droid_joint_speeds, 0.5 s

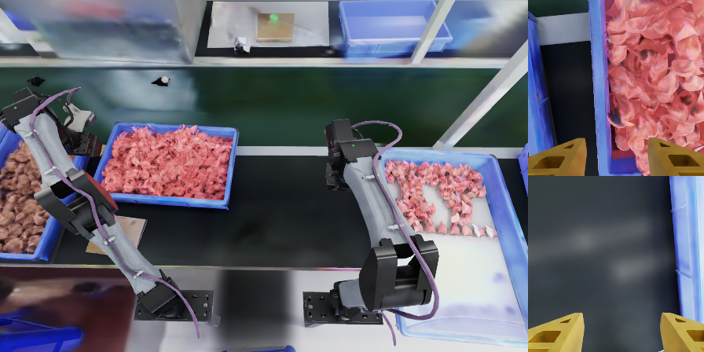R joints 8 85 73 -67 18 16, 299 -243 160, 23 -29 -93, -21 -95 24, 45. L joints 38 130 135 -83 12 41, 398 497 165, 29 -4 -96, -9 -100 2, 35. Camera -84 -27 894, 48 2 -88, 2 -100 -1

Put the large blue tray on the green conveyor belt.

[-0.40, -0.12, -0.19, 0.06, 0.07, -0.44, 0.51, 0.00, 0.00, 0.00, -0.01, 0.00, 0.00, 0.61]
